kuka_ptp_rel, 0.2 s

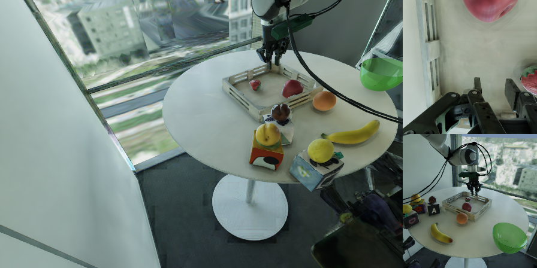R joints 4 53 -7 -67 -3 118 4, 757 -39 105, -4 -15 -99, 2 99 -15, 34. Camera 156 509 496, 68 -22 -70, -41 -91 -12

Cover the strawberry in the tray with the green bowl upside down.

PTP_REL {A1 2.92, A2 -0.10, A3 -6.45, A4 -1.67, A5 -2.92, A6 -2.09, A7 13.93}
GRIP(35.4)
